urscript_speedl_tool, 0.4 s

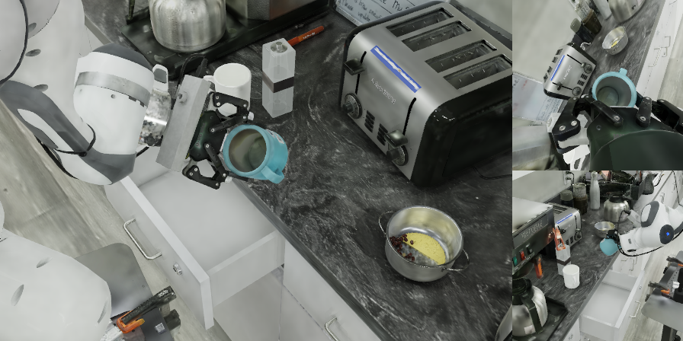R -2 766 726, 85 52 9, -33 66 -67, 84. Camera 888, 0 74 67, 100 0 0

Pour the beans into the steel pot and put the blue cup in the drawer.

speedl(in_tool([-0.112, 0.039, -0.042, -0.25, -0.22, -0.62]), a=5)
rq_move(127)
